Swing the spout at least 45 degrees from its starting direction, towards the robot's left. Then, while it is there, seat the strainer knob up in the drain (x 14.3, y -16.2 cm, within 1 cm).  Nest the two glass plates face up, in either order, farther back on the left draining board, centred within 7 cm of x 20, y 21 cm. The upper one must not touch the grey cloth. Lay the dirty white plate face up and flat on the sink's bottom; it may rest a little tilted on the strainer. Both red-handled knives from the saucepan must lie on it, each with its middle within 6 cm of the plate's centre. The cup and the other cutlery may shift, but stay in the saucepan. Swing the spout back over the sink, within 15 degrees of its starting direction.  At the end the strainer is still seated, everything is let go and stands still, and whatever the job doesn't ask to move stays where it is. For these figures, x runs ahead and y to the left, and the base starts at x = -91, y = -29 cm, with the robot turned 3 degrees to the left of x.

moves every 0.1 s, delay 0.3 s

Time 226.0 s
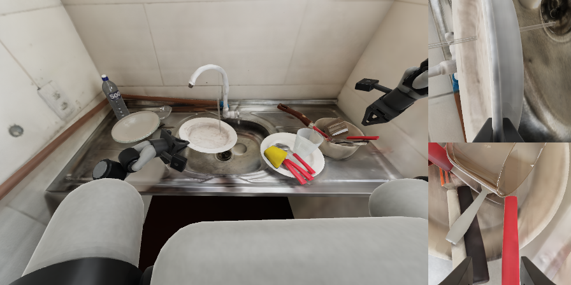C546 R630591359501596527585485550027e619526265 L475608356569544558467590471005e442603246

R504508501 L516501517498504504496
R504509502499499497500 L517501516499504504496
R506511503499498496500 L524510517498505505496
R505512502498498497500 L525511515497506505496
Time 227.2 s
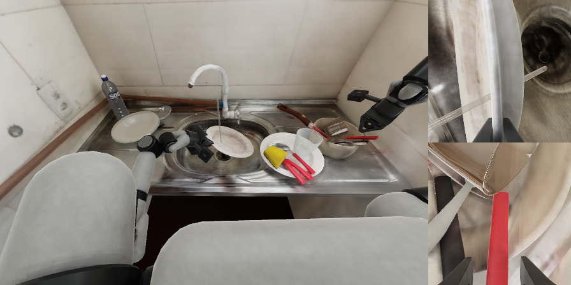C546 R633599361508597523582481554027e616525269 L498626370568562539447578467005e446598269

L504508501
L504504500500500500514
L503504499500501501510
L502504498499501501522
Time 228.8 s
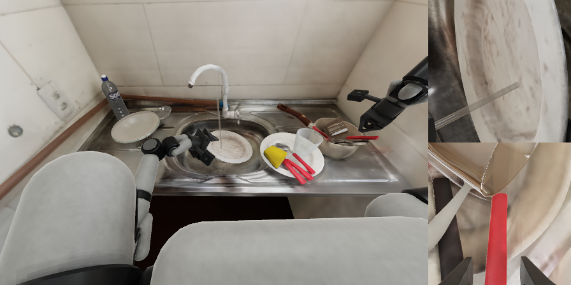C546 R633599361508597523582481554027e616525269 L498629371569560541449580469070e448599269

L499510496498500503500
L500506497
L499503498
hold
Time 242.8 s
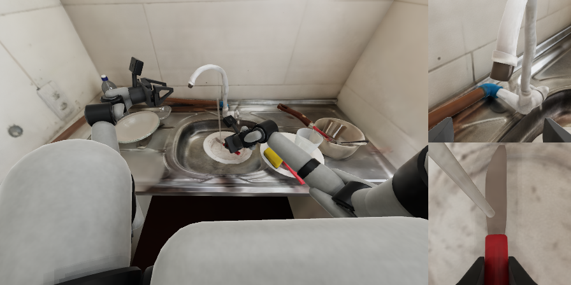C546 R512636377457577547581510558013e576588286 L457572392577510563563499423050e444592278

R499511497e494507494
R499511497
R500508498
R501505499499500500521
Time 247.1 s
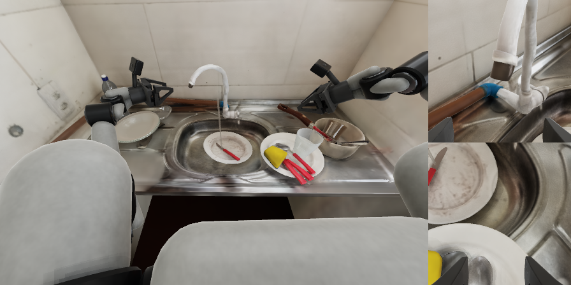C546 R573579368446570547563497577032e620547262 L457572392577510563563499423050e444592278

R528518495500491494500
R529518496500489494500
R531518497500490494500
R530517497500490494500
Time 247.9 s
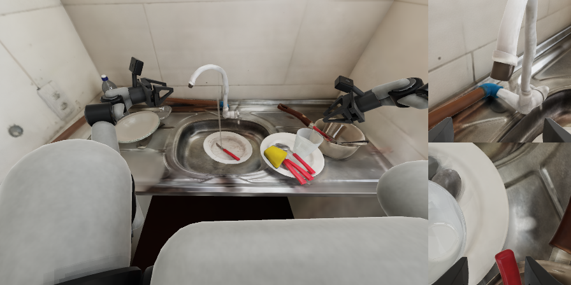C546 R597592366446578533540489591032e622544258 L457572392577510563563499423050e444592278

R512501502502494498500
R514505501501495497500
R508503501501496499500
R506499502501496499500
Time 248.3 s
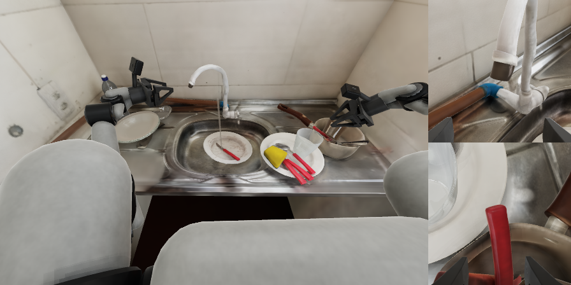C546 R605595365448580529530485594032e621544260 L457572392577510563563499423050e444592278

R506499502501497499500
R504499502501497499500
R505499501501497499500
R505500501
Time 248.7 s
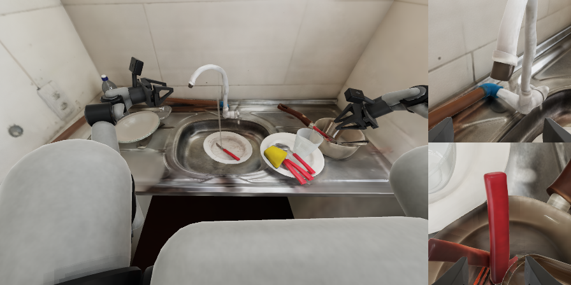C546 R610598365448581527525484596032e620547261 L457572392577510563563499423050e444592278

R504500501501498499500
hold
R499497501
R499496501
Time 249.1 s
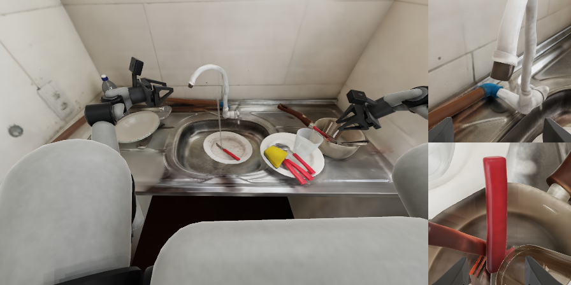C546 R612599365449582526522483596032e620549262 L457572392577510563563499423050e444592278

R499496501
R499497501
R499498501
hold
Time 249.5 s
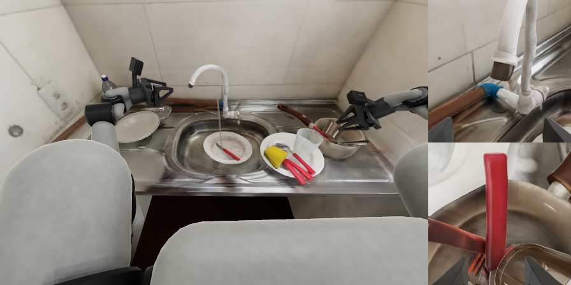C546 R612599365449582526521483596032e620549263 L457572392577510563563499423050e444592278

hold
hold
hold
R494509503
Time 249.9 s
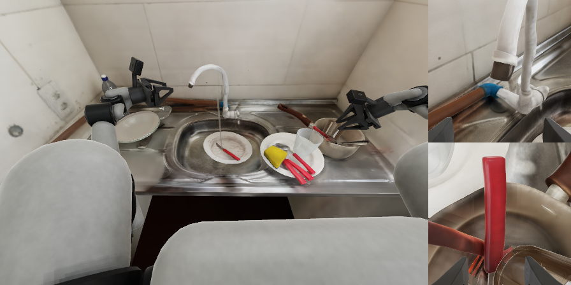C546 R612598366449582526520483596032e619550263 L457572392577510563563499423050e444592278

R489517505
R490515504
R493511505
R494509507
R495507507
R494507505
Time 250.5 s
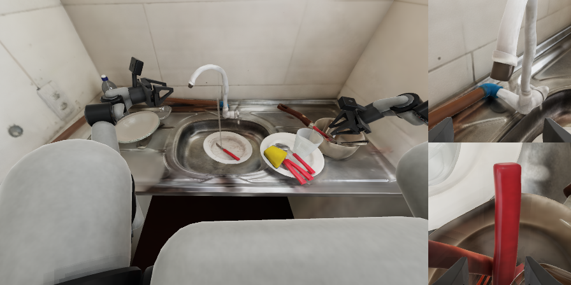C546 R608605366448582523519484597032e618553264 L457572392577510563563499423050e444592278

R497505505
R497503505
R497503504
R497504504
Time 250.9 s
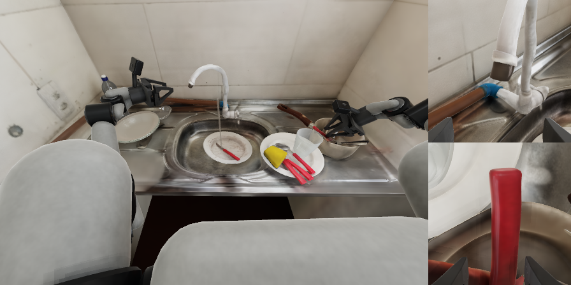C546 R606608367448582524519484597032e617556265 L457572392577510563563499423050e444592278

R498504504
R499502503
R499501503
R499501503
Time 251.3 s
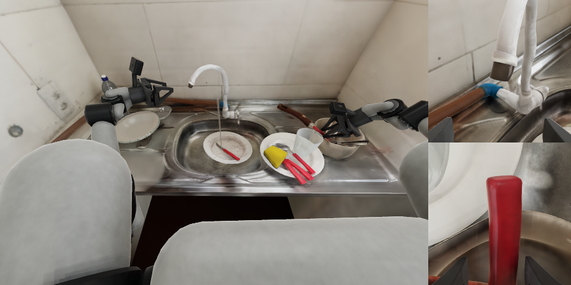C546 R605611368448582524519484597032e617557266 L457572392577510563563499423050e444592278

R499500503501501500495
R500500502500502500495
R501499502500502500494
R500498502501501500494
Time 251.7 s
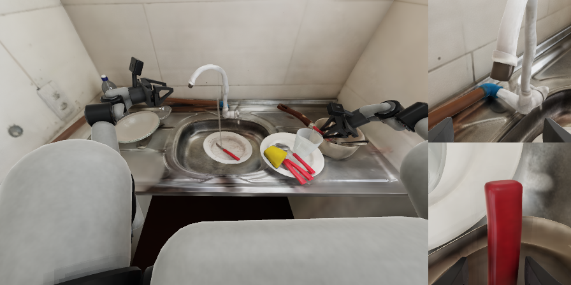C546 R604612369448582524519483597031e616558266 L457572392577510563563499423050e444592278

R500497502501500500494
R500498502501500500494
R500498501501500500494
R501499500500500500494
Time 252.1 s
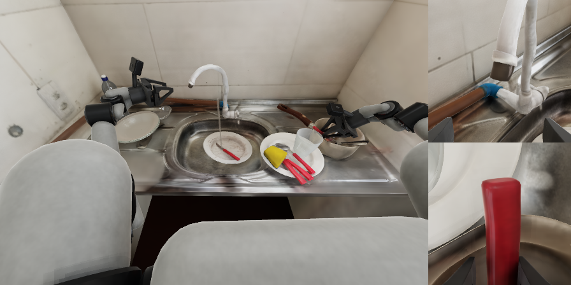C546 R604612369449582525520484597021e616558266 L457572392577510563563499423050e444592278

R500499500500500500494
R500499500500500500495
R500499500500500500495
R500499500500500500507
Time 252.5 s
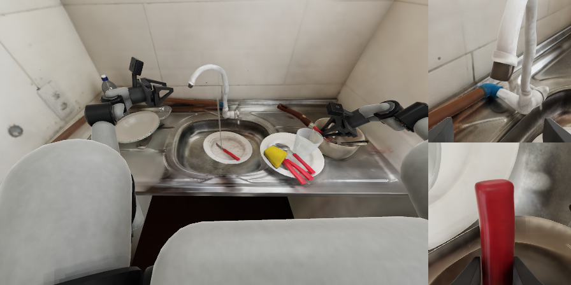C546 R604612369449582525520483597018e616558266 L457572392577510563563499423050e444592278

hold
hold
hold
R499493500501500503490
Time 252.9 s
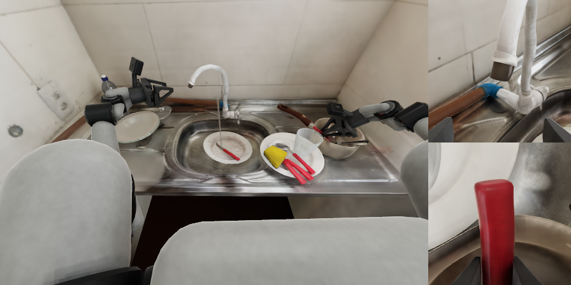C546 R604612369449582525520483597017e616558266 L457572392577510563563499423050e444592278

R498487500501500507490
R495482501501501508490
R493481501500501507490
R482481501500500505490
R475480502500499503490
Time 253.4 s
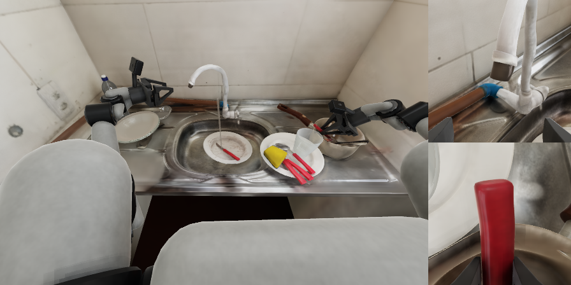C546 R603608370443578527522482596017e616557266 L457572392577510563563499423050e444592278

R471475503
R472472504500500499490
R476464503500499495490
R481456504500499493490
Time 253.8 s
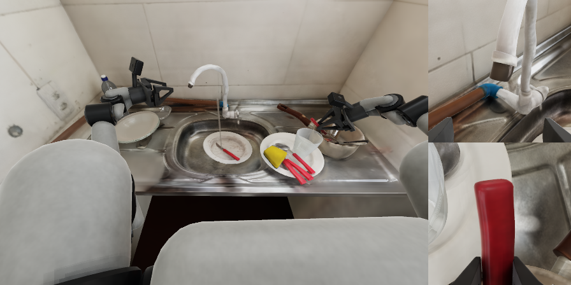C546 R595602370439575526523485596017e617555266 L457572392577510563563499423050e444592278

R484452504500500493490
R484452502500499493490
R489471500500499496490
R495488499
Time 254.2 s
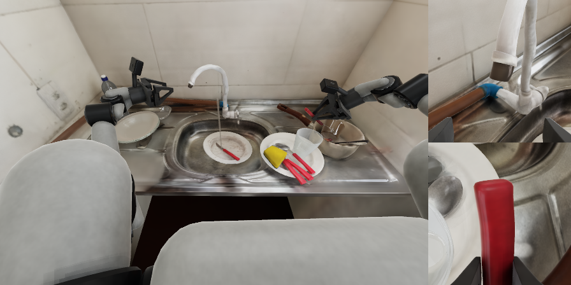C546 R587588372446580527522483596017e618549267 L457572392577510563563499423050e444592278

R499499498
R499501497
R499501497
R499501498
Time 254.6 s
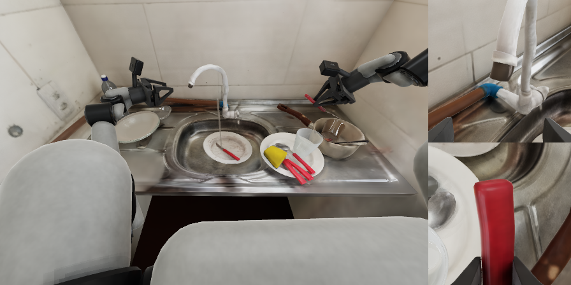C546 R585579373449581528521481596017e618544268 L457572392577510563563499423050e444592278

R499500498
R498499498
R499498499
hold
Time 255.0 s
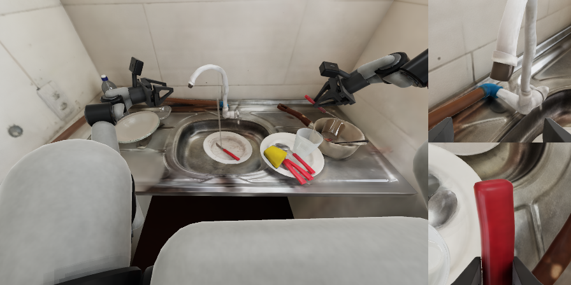C546 R585580373449581527521481596017e618544268 L457572392577510563563499423050e444592278

hold
hold
hold
hold
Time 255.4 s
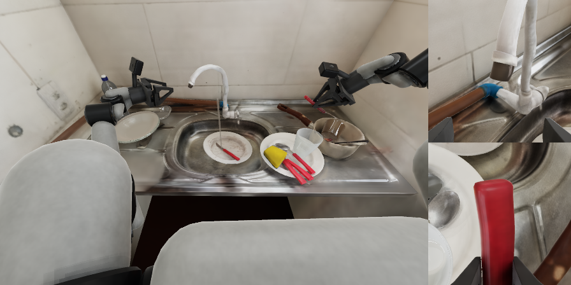C546 R584580372449582526520482596017e618544268 L457572392577510563563499423050e444592278

R485500503
R470501506500501500490
R459500509501501500490
R461496512
R463495512503502499490
R462496511
R475495508
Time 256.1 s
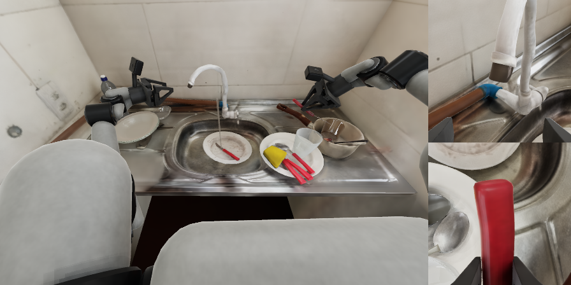C546 R573583373449583525523485596017e616547272 L457572392577510563563499423050e444592278

R476495509502501500490
R471498510502503499490
R461498511
R461499511502503501490
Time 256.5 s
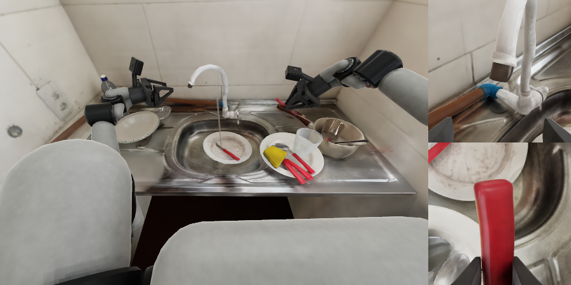C546 R562584375450583525524485596017e612550277 L457572392577510563563499423050e444592278

R463500513501506500490
R465503511501506500490
R466505512500507501490
R469508513499510500490
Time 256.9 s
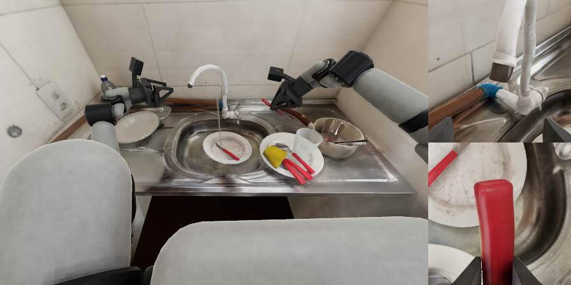C546 R549586378451583527529486595017e607553283 L457572392577510563563499423050e444592278

R469508511499509500490
R468509511499509501490
R470512513498512501490
R471513510497512500490
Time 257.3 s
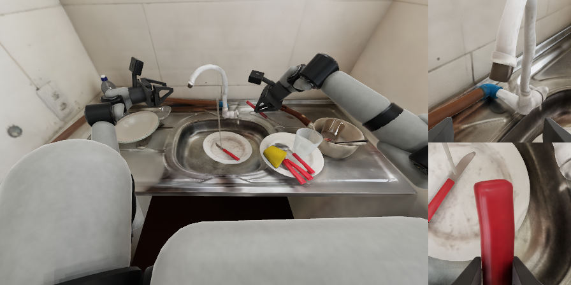C546 R536591381454584530540489591017e598558291 L457572392577510563563499423050e444592278

R468513509497510500490
R469514511498511500490
R471514510498510500490
R471517508498506500490
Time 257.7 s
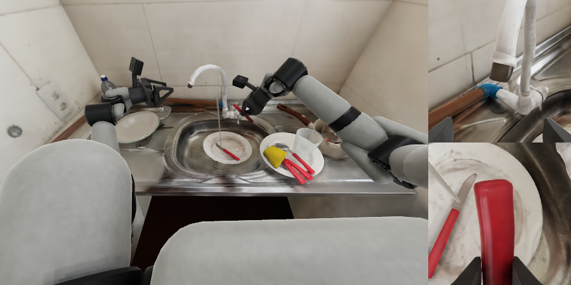C546 R525597384458585532553494584017e586563297 L457572392577510563563499423050e444592278

R475525508498505498490
R479523507498504497490
R479523506499499496490
R482526508501496495490
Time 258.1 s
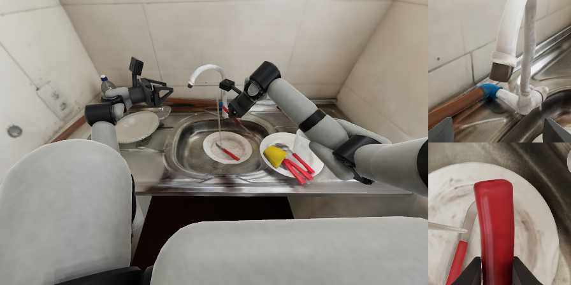C546 R515604388463586534563497578017e573567302 L457572392577510563563499423050e444592278

R486524508501496495490
R488523509502493494490
R488525510503490493490
R490526508502490493490
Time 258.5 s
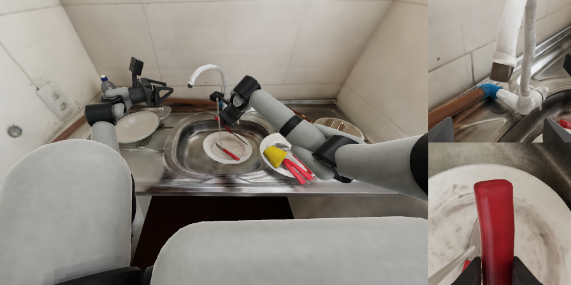C546 R507617389467589530562497578017e564569304 L457572392577510563563499423050e444592278

R491523505501491494490
R491518506501491495490
R491514506501492496490
R492511505501494496490
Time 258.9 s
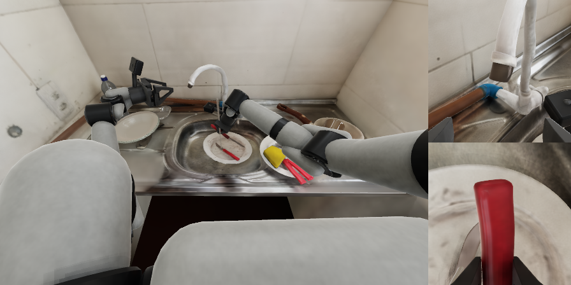C546 R504629392472592528552490585017e558566306 L457572392577510563563499423050e444592278

R493506503502496497490
R494504502502497499490
R498505503
R500507502
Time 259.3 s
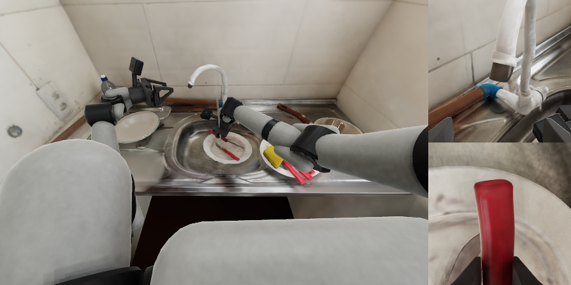C546 R502636393474593526544487589017e552564307 L457572392577510563563499423050e444592278

R500503502
R499503501
R499504501
R500507501
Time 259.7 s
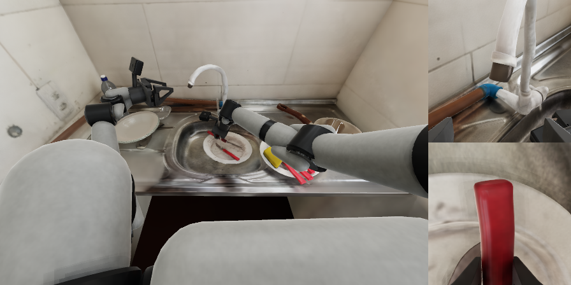C546 R501638393474593526541487590017e550564307 L457572392577510563563499423050e444592278

R500506501
R500502502501500500514
R499499502501500500514
R499498502501500500511
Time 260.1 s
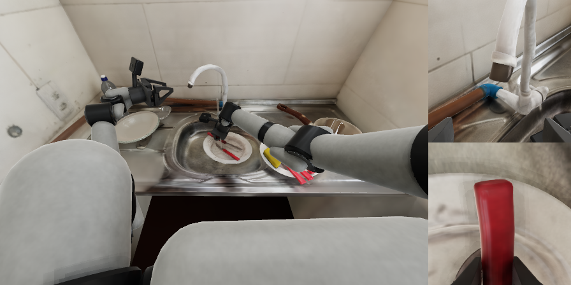C546 R501641393474593525541487590017e549564307 L457572392577510563563499423050e444592278

R500498502
R500498502
R500498502
R500498501
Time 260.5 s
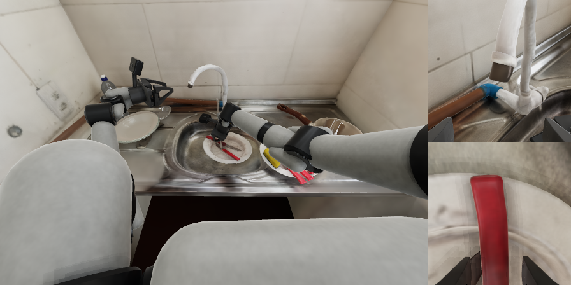C546 R501641393474593525541487590029e548564307 L457572392577510563563499423050e444592278

hold
hold
hold
hold
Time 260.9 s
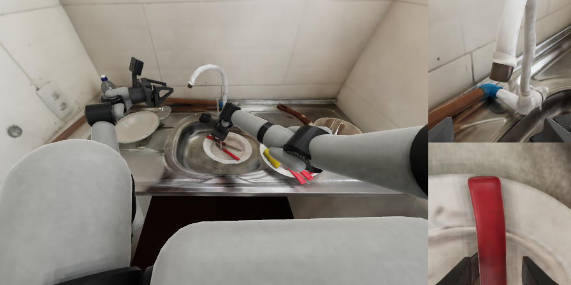C546 R501641394474593526541487590029e548564307 L457572392577510563563499423050e444592278

R500492500 L512500509
R500486500 L524501518
R499481500 L531501523
R502478499501503503500 L529499523
R503475497502506507500 L529500523
R505482497502505506500 L523499518
R508486493501508508500 L522499518
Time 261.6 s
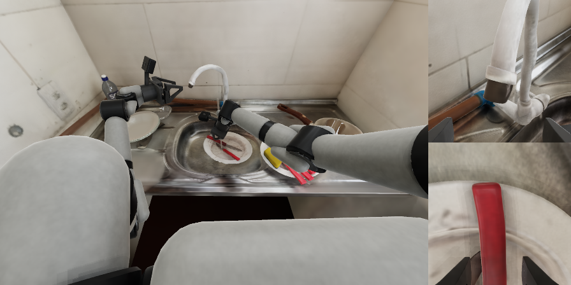C546 R500636393473593527542486590029e551565307 L466573398577511562563498422050e447590282

R509480492502511512500 L524500521
R508474492504511514500 L518499515501500500472
R509476491503511513500 L507496506501500500472
R510479489502512513500 L498497502501499501484
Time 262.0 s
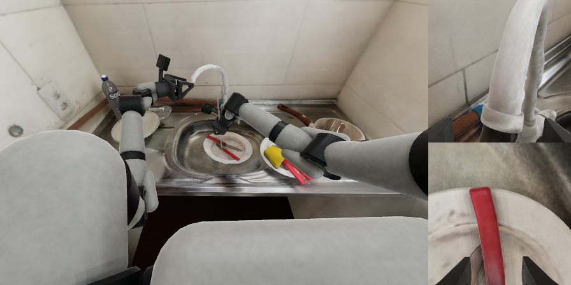C546 R501627392466588533552488585029e559569304 L476575406577511563563498423050e451588287

R509478489503511513500 L498499501
R517479489503509511500 L499499501
R526481489502509508500 L498499501
R521489493501506504500 L498499501500499500507
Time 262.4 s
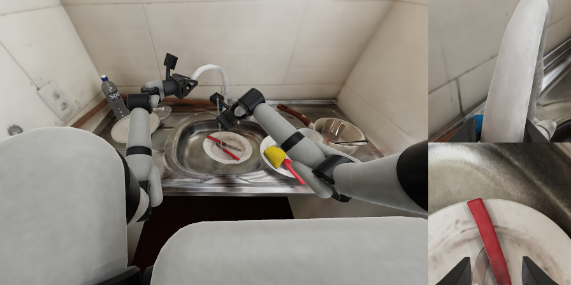C546 R504615390456578545567495574029e566579297 L480574408578510562562498422025e453586290

R520492492501503503500 L498499501
R526489491502503503500
R534486492502505502500 L498499501
R533489491501504502500
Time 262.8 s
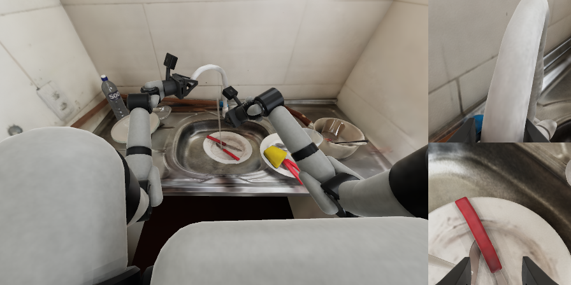C546 R512608387454571552574499567029e571586290 L480574408578510562562499422025e453586290

R530488490501504502500
R531489491501504501500
R517493493
R512495494500501502500
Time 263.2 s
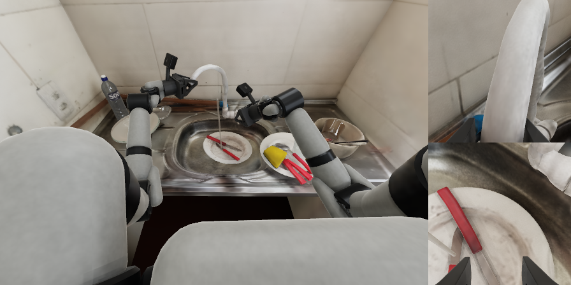C546 R525603385455568558579499562029e577589285 L480574408578510562563499422026e453586290

R512494494501501502500
R514494494
R510496494500500502500
R507495495
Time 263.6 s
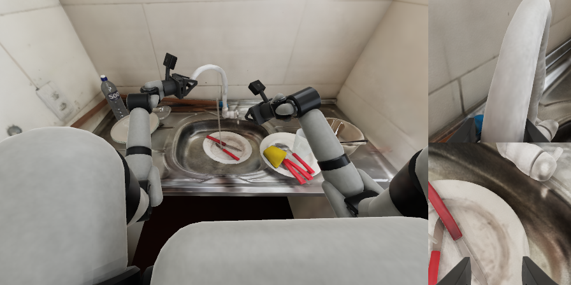C546 R535599383458566562582498558029e581590281 L480574409577510563563499422026e453586290

R505496495500500501500
R504497496
R505497497500500501500e509495497
R505497496e510495497
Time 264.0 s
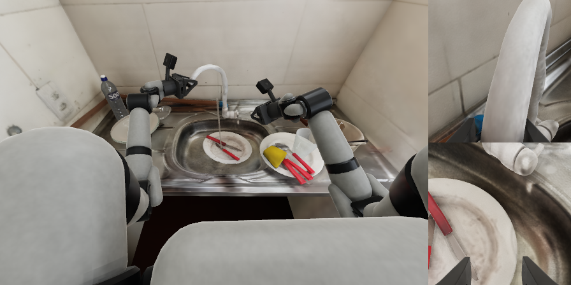C546 R538598382458565563582498557029e583591279 L480574409577510563563499422026e453586290

R508495498500501500500
R505495499
R499497499
R498499498
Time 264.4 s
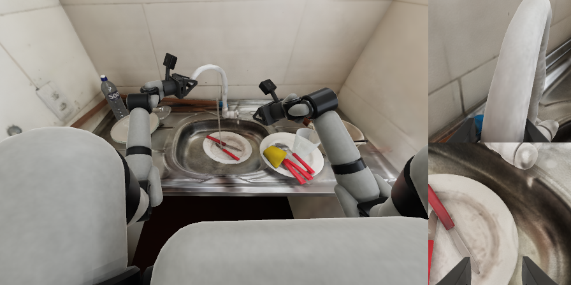C546 R540597381457565563583500556029e585590278 L480574409577510563563499422026e453586290

R499499499
R499499499
R498499498
R499499499
R499498499
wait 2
L508499487
L515498474
L517498473
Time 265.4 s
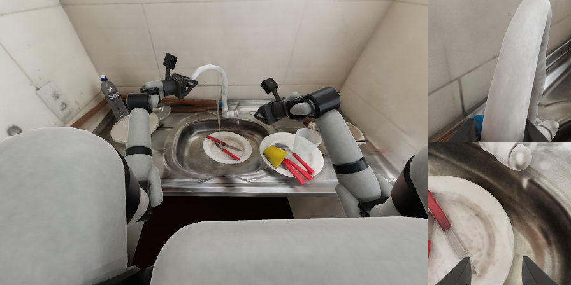C546 R541596381457564563583500556029e586590278 L480574409577510563563499422026e453587289

L520498474
L526499472
L526499475500503500500
L528499479500503499500
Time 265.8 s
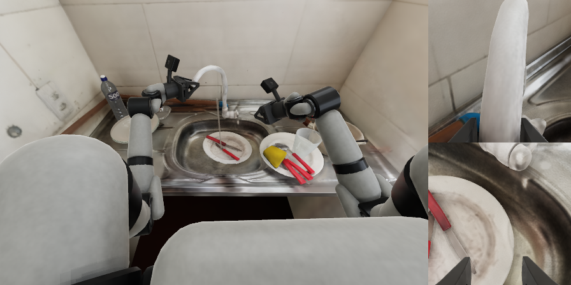C546 R541596381457565563583500556029e586590278 L483574402576511565565499424024e454592284

L529499480
L530499480499503499500
L520500487
L520499489500503500500
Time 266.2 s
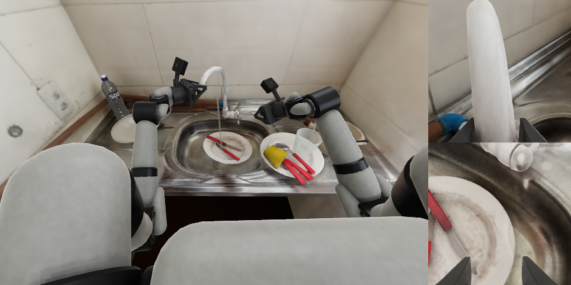C546 R541596381457565563583500556029e586590278 L491573394575510565565500424024e456597278

L522499490500503500500
L524499490499504499500
L522499491499504499500
L521499491499504499500
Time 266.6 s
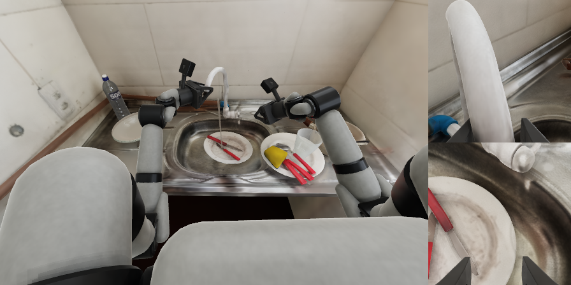C546 R541596381457565563583500556029e586590278 L496573391574511566566501425025e457599276

L521499491499504499500
L520499491500504499500
L521498491500505499500
L521498491499505499500
